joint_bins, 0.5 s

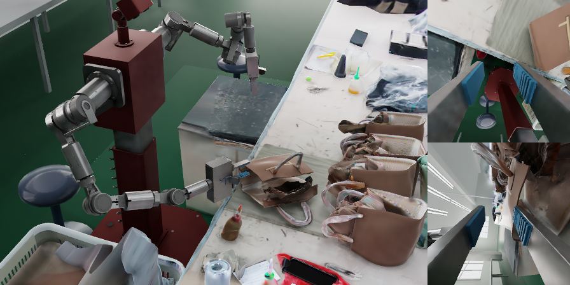R joints 124 -74 24 68 3 16 -63, 481 -42 168, 54 84 -6, 8 -12 -99, 40. L joints -147 -65 131 -116 -64 123 -87, 400 325 293, 15 -8 -98, 35 -93 13, 41. Camera 885 -1471 1295, -29 77 -56, 94 35 0

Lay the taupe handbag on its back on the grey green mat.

done
